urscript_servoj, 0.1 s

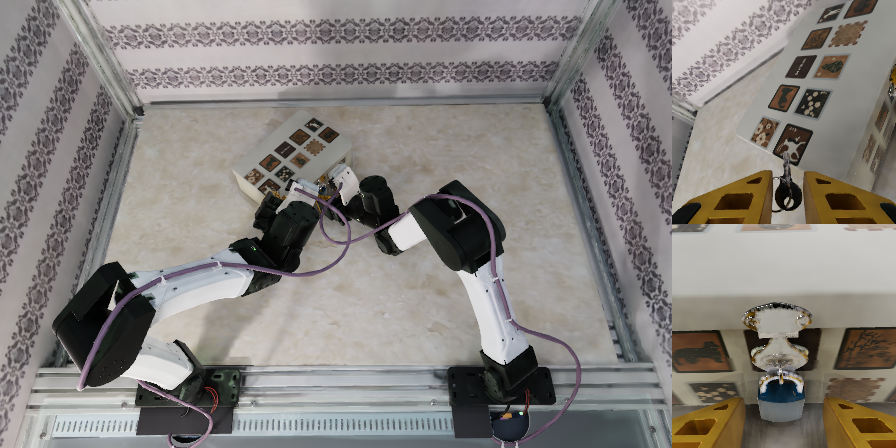R joints 34 131 61 50 -14 -3, 441 34 25, 63 70 -34, 74 -67 -1, 37. L joints -48 83 43 5 -50 9, 339 126 162, 92 14 -37, -10 -82 -56, 12. Camera -163 -4 953, 49 2 -87, 0 -100 -2
servoj([0.5863, 2.2931, 1.0684, 0.8721, -0.2465, -0.0594]) # right
rq_move(155) # right
servoj([-0.8377, 1.4493, 0.7430, 0.0922, -0.8660, 0.1522]) # left
rq_move(222) # left

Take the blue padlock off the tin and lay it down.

servoj([0.5924, 2.3091, 1.1078, 0.8341, -0.2468, -0.0677]) # right
rq_move(156) # right
rq_move(255) # left
